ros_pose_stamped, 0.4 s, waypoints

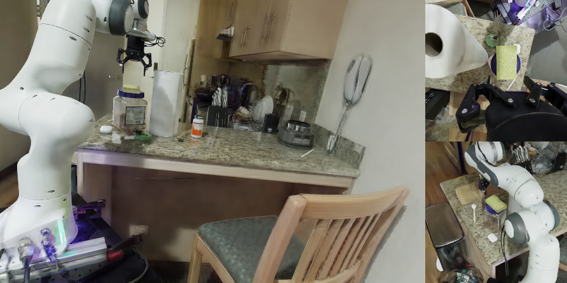R 464 380 243, -11 -17 -98, -84 54 0, 87. Camera -180 -668 333, 74 61 -28, 66 -74 15
pose: {position: {x: 0.4637, y: 0.3799, z: 0.2435}, orientation: {x: 0.475, y: -0.874, z: 0.049, w: 0.090}}
gripper: {position: 0.0874}

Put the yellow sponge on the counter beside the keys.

pose: {position: {x: 0.4442, y: 0.3598, z: 0.1906}, orientation: {x: 0.486, y: -0.867, z: 0.053, w: 0.093}}
